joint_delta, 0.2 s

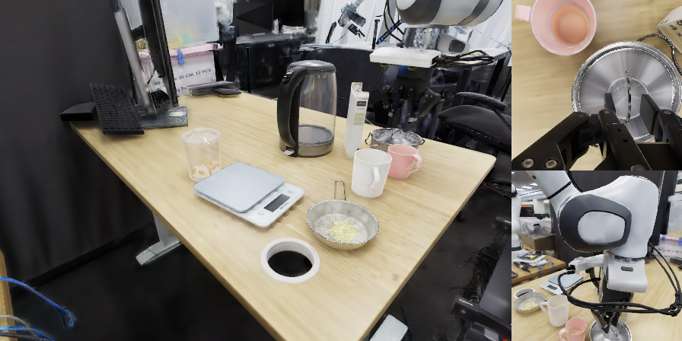R joints -7 10 -17 -134 12 141 65, 465 -191 90, 0 10 -99, 99 -15 -1, 32. Camera 202 527 344, 66 -57 -49, -67 -74 -3

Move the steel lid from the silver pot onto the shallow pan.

R504522502498511532509501
